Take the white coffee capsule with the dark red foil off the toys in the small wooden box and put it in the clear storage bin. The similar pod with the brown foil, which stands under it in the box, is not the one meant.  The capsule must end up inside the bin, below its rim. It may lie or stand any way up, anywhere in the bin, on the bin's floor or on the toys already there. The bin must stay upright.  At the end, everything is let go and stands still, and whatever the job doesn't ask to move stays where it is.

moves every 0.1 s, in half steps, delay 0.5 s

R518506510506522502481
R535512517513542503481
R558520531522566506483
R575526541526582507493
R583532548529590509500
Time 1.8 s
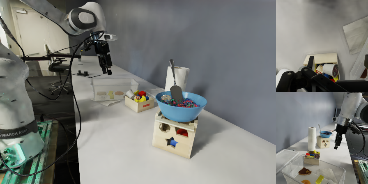C519 R461543436519598496452513587086e360452362

R585536552531594511500
R582540555531596511500
R582542555531596511500
R576548553531596511500
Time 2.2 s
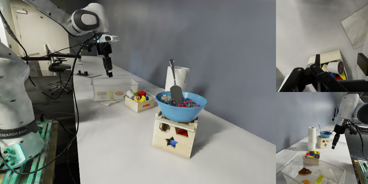C519 R468545438517598500481504598068e366450366

R572552552532596509500
R557554544529586509500
R544552535525574508500
R526534525518550507500
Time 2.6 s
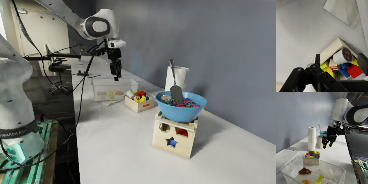C519 R479551444515599507529489595068e377448373

R515516516512530505500
R508502512507516501500
R505494510506508500500
R503494508503506500500
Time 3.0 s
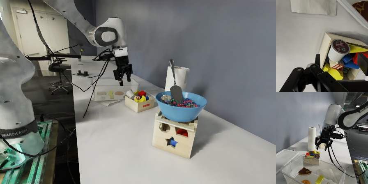C519 R487560449516598513564480574068e387448377

R503494505
R503496503
hold
hold
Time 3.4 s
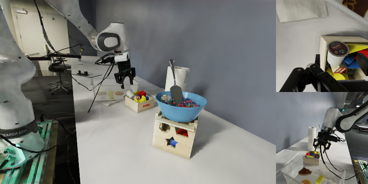C519 R488561450516598514570479568068e390448378

hold
hold
hold
R505518504
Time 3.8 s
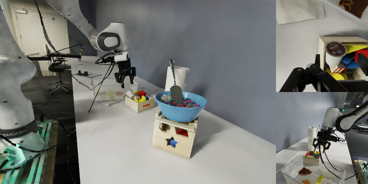C519 R488561451516598515572478566068e390448379

R509538508
R513556509
R516568509
R516564506
R513556503
R509536502
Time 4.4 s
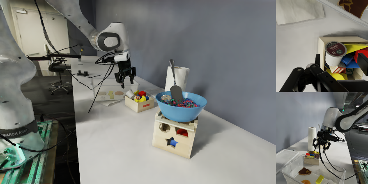C519 R489563452516598516572478566068e393449379

R507520501
R506508500
R505502497
R505502497
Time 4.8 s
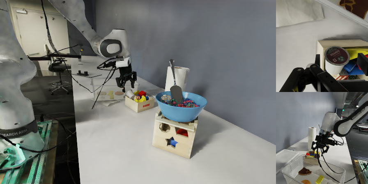C519 R490570453515598516572478565068e398449380

R505502497
R503502497
R501504498
hold
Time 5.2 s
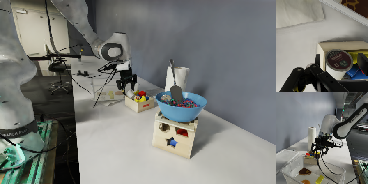C519 R490572454515598516573478565068e401450381

hold
hold
hold
hold
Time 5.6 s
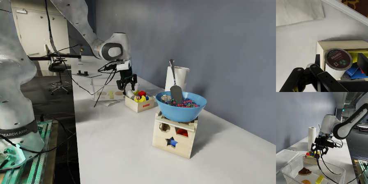C519 R491572453516598515572478566068e401450381

hold
hold
R501498498500498500460
R501496498500498500460
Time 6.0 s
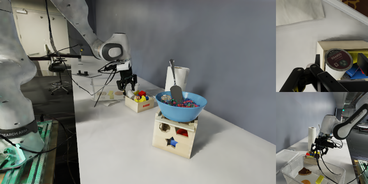C519 R491573453516598515572478566068e401450381

R501496498500498500460
R501494498500498500460
R500494497500498500460
R500494497500498500460
R497476500500498500460
R495458503500498500460
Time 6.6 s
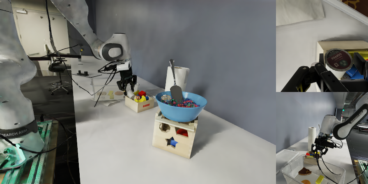C519 R491573453516598515572478566047e401450381

R488420511499502504490
R478388516495506509490
R456366539491512513490
R438358563490516518490
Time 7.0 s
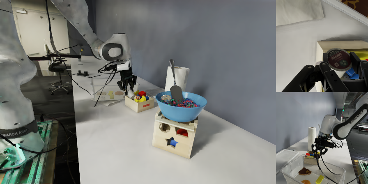C519 R491573453516598515572478566044e401450381

R413392594487520521490
R400426612486522522490
R401472618486522522490
R408504619485520524490
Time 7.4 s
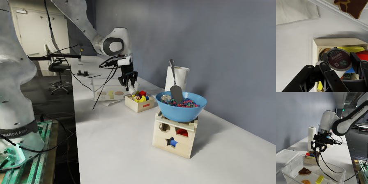C519 R491559457515598512574481564044e396449381

R432520597487516521490
R452522577490514521490
R476516546493508515490
R489506525495506512490
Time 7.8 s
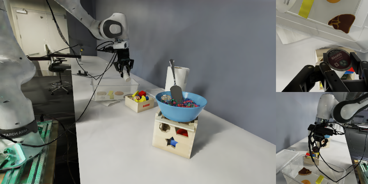C519 R479547470509599507581489558044e395449382

R494500510496502507490
R492496503495502506490
R489494501496500505490
R489494498496500505490
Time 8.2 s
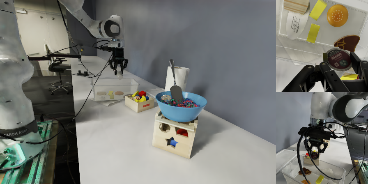C519 R470550483502600502585497552044e402451386

R490496502
R493498502
R496500502
hold
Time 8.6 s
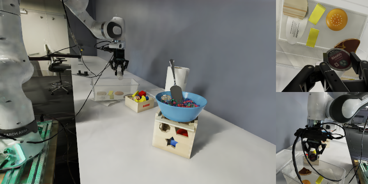C519 R470550484501600502586498551044e405452387

hold
hold
hold
hold
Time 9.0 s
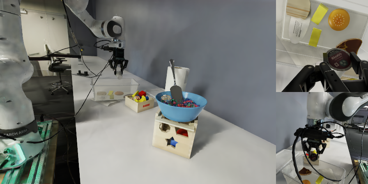C519 R469549484500600500586500551044e405452387

hold
R497520503
R495540506500502500490
R492580512500506500490
R491616516501508498490
R496642517501508496490
R497652516503506497490
R499632510
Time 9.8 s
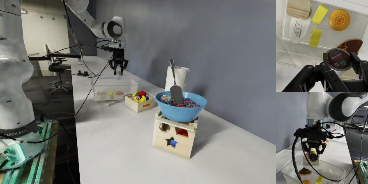C519 R469551484499600500586501551044e407453388

R502606510
R505572507504500495490
R505548507505500494490
R502526507505500494490
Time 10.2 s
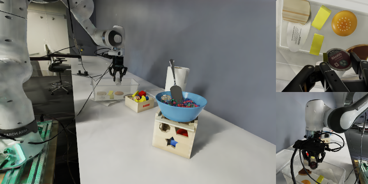C519 R467570486498600498588503547044e414456391

R503512505504500493490
R502506504504498493525
R502504504504498493525
R502504504505498494525
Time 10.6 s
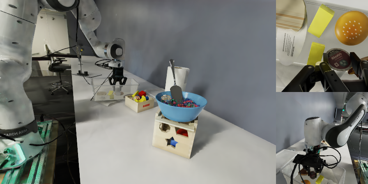C519 R467582486496600498588504547043e419460394

R503504503505500494519
R503480500504500495510
R500456497
R500408494
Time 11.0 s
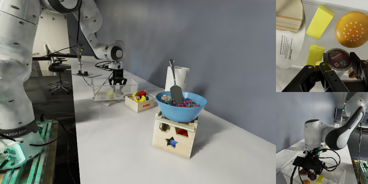C519 R467583486497600498588504546050e421460395

R497368495
R492342491
R488332490
R485362487496496505500
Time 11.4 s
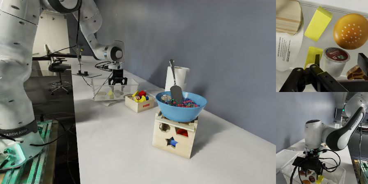C519 R467583488499600500588501547069e419459394

R485394487498496506500
R485440487498496509500
R486470488498496509500
R485488490498496509500
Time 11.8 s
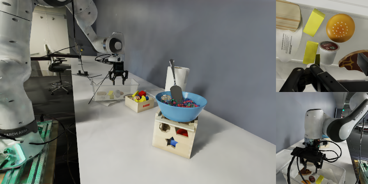C519 R469565489502600501589498545068e413456391

R487492491499496510500
R487492491499496510500
R487492491499496510500
R490490494499496507500
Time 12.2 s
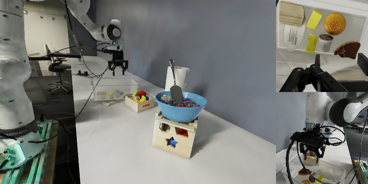C519 R469553488504600501589496545068e407453389

R493490496
R496492499
R496496499
hold
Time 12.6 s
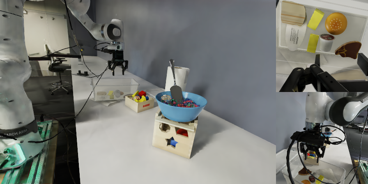C519 R468553487501600501589499546068e407453389

hold
hold
hold
hold
